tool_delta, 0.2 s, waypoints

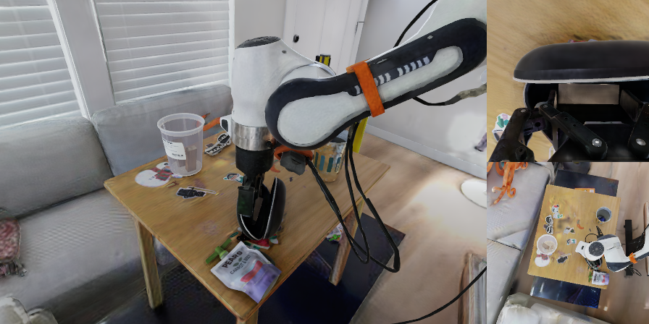R 23 420 472, 0 100 0, -24 0 -97, 86. Camera 436, 0 53 85, 100 -1 0

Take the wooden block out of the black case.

R504499500501500500499
